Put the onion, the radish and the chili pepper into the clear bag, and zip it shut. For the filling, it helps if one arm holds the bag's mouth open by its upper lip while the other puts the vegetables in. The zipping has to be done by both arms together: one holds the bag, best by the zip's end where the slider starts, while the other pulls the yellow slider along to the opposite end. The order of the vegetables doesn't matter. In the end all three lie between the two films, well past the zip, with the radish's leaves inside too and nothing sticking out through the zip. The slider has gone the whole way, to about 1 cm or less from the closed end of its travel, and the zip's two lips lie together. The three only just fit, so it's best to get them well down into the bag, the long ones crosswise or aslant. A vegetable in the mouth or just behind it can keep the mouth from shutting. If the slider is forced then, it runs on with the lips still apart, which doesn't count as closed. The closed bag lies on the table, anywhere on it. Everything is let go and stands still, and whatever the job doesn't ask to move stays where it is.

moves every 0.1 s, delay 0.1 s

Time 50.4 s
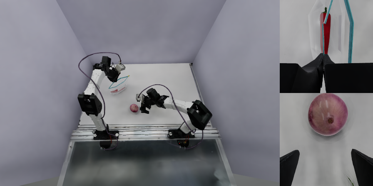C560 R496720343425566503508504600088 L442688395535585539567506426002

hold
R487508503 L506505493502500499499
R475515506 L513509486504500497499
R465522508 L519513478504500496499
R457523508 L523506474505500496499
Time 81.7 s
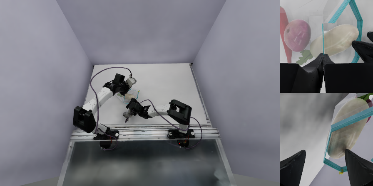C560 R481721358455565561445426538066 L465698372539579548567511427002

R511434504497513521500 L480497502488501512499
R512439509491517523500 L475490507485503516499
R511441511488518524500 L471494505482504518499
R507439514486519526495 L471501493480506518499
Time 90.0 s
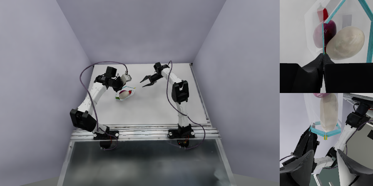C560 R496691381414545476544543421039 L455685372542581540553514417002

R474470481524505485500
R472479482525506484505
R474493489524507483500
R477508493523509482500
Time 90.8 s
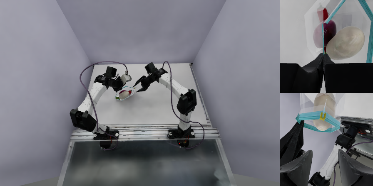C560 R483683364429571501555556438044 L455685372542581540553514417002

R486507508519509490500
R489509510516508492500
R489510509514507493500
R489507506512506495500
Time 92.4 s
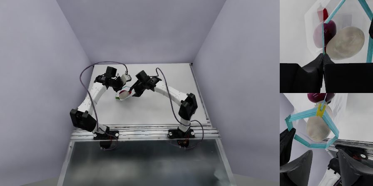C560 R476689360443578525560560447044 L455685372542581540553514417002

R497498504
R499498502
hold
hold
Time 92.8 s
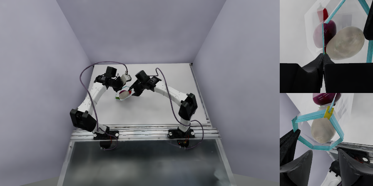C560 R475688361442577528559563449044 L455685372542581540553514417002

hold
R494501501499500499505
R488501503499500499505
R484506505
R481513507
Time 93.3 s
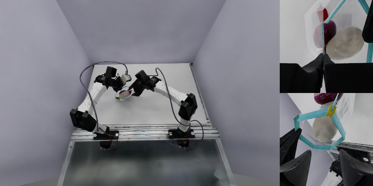C560 R474686361441576529558564450048 L455685372542581540553514417002

R484525507498500498500
R486528508498500498500
R486525508
R487526507
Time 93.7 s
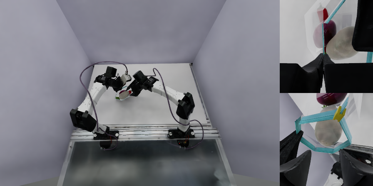C560 R470689362441576528558564450048 L455685372542581540553514417002

R489526505498501498500
R493526503497501497500
R496523502497501497493
R497521502497500497493
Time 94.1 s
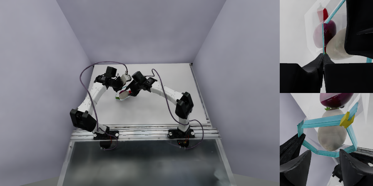C560 R468690363440574529557566451048 L455685372542581540553514417002

R497521502497500497495
R498521502497500496500
R498519501497500497500
R499513500498500498500
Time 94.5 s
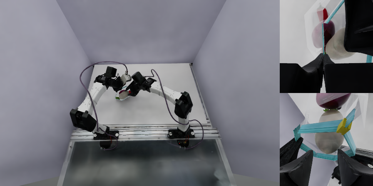C560 R467693364441576529558564450042 L455685372542581540553514417002

R500505500499500499491
R500499500500500500491
R500498500500500500494
R500498500500500500494
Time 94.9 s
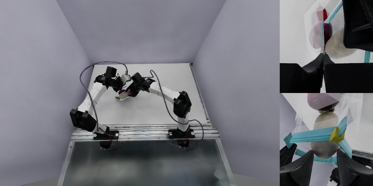C560 R467696364443577528559562449039 L455685372542581540553514417002

R500498500500500500494
R500498500500500500504
R500498500
R500498500
R499497499500501501500 L500499500498500502499
R498496499499501502500 L500498500497500503499
R496495498498502503500 L500497500494500506499
R495493497498502505500 L499497499492500508499
R493491495497502506500 L499497498491500510499
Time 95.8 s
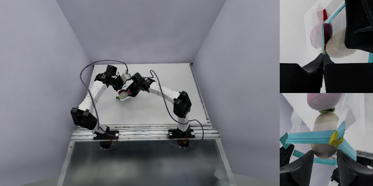C560 R467696364443577528558562448039 L455684374540583538553513416002

R492490494497502507500 L500497496490500511499
R492489493496502507500 L501497493489500512499
R492488490495501507500 L501496492489500512499
R492490489495501507500 L501498491489500512499
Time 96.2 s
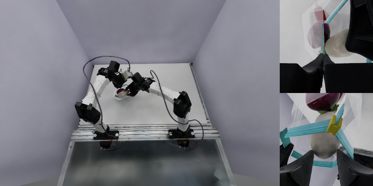C560 R465694364441575529553564444039 L456682376533589532553511416002

R493489489495501508500 L499501488488500512499
R493489490495501508500 L497504488487500512499
R494488491496500508500 L496505488488499512499
R495487492497500507500 L495505489491499510499
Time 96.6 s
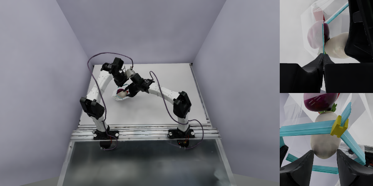C560 R464694363439575527550562440039 L458681377526593524552508415002

R496488493499499506500 L494505488493499508499
R498489493499498505500 L493504488495499507499
R499489494500498505500 L493503491496499506499
R500489495500498504500 L494503492497499505499
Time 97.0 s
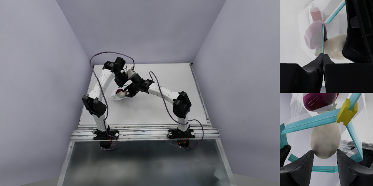C560 R462693362437573526548562438039 L458681376522595520552506415002

R501489496501499504500 L495503494497500504499
R501488497501499503500 L496503496498500503499
R501490498 L497503497498500503499
R500494499 L498502499
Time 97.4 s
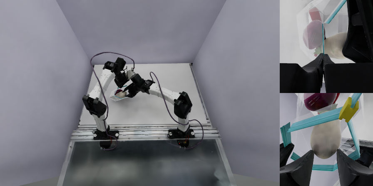C560 R462692361435572525546564439039 L457681374519596518552505415002

hold
hold
L501499502
L501499502
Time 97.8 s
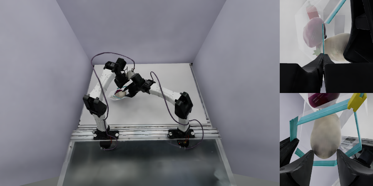C560 R462690361434571525546565439039 L456682374517597517552505415002

L501499502
hold
hold
hold
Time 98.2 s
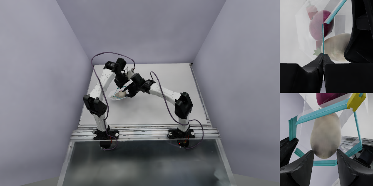C560 R462690361434571525546565439039 L456682374517597517552506415002

hold
hold
R498504501500501500500
R496508501501501500500
R493511501502502501500
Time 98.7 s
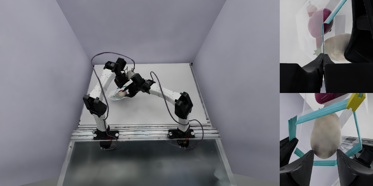C560 R462690361434571525546565439039 L456682374517597517552506415002

R490516501502502501500
R487517501503503501500
R486517501503503502500
R487519503504503500500 L501500500501500498499
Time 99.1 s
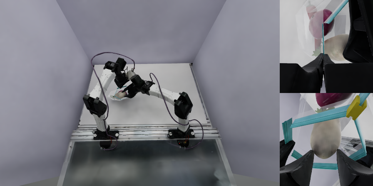C560 R460692360433569526545566440039 L456682374517597517552506415002

R488521504504503499500 L501500500501500497499
R490521505505503496500 L501500500501499493499
R492524506505503493514 L500500498500499490499
R496526506506503489500 L497500497500498487499
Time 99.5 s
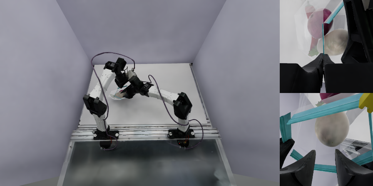C560 R458693360432567530543569442035 L457683374520597517552504415002

R500500500500500500496 L500500500500500500499
R500500500500500500487 L500500500500500500499
R500497500500500501490
R501498501 L499502498
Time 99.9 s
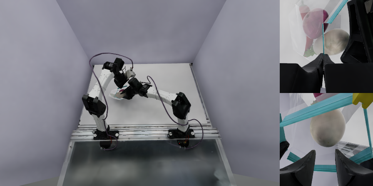C560 R457696360434569530545568442034 L457684375525596516554501416002

R501498502 L498503498
R502506506505502494500 L496500496500500496499
R502514511508503489500 L494498495501500490499
R504516511510503485500 L494500494502500485499
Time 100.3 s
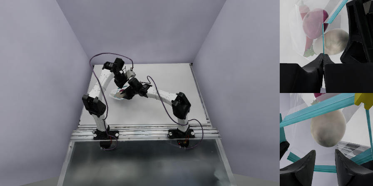C560 R457696360435569531545569443034 L457684374525595515554499416002

R503518509511502483500 L494498497504500482499
R504521506510501482500 L497496500508501482499
R506525506510501481500 L502497501510502483499
R507524507509501482500 L505499502511503485499
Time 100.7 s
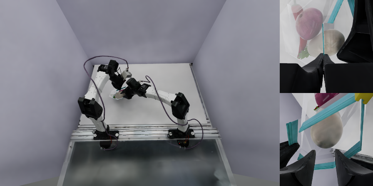C560 R458697362442572538551569448034 L454686372538591516557491418002

R507521507508501483500 L505498503511503487499
R505517506506501487506 L504495504510503490499
R504514505505501490506 L503493504508503493499
R503513503503500492511 L503493503506503496499
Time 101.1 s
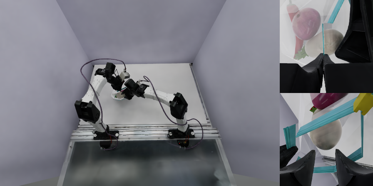C560 R459700362449575542557566452037 L454688372546586521556490417002

R502512503503500493507 L502494501504503497499
R505503498502500494505 L500494499503502498499
R507494494502500494500 L500495499503502498499
R511481489502500495500 L499495499503502498499
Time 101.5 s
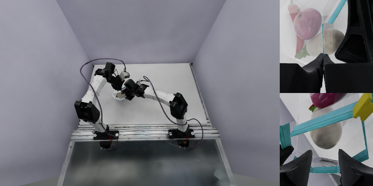C560 R460701362452576543560565452045 L455688373548585522554491417002

R513468486502500497500 L499496499
R520458492500500501500 L500498498
R525451497498499504500
R532456510493498508500
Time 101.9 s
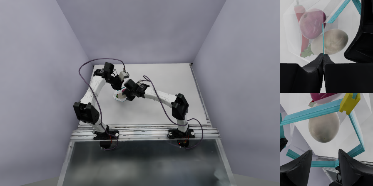C560 R463697358454578541562562452045 L454686373550583524553493415002

R536466520488496510500
R533479522488496509500
R530485519485494511500
R527484514483491513500
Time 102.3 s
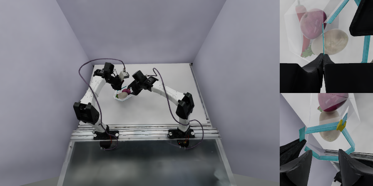C560 R474689367449578535556562445045 L454686373550583524553493415002

R524484511481488516495
R526486515480488518495
R525497516478488517495
R523505512475487516500
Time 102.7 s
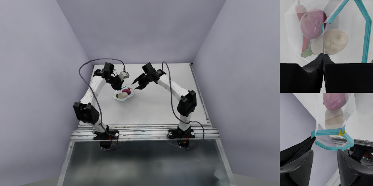C560 R483683374436574521550561438041 L454686373550583524553493415002

R521507509475487517500
R520504507475487518500
R513500499482490514500
R510501498483490514500
